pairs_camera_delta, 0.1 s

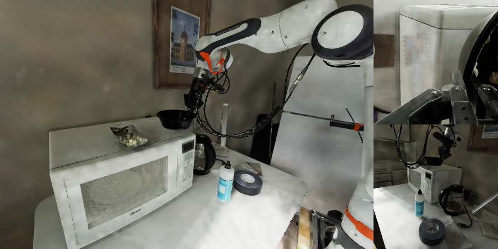R 13 -51 758, -32 95 4, -66 -19 -73, 10. Camera 573, 5 -95 -30

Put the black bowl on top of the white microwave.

position x=-35 y=-10 z=+26 rotation rx=-0.6 ry=-0.8 rz=-0.3 grip=-10
